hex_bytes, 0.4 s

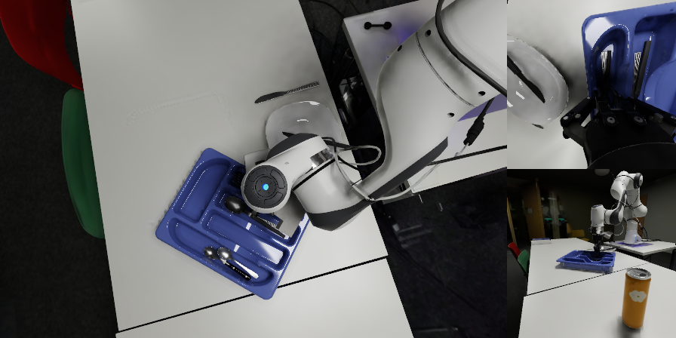R 43 785 112, 6 99 11, -53 13 -84, 22. Camera 817, 1 97 22, 100 -1 0

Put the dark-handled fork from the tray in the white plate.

8047FD800800800800BF0
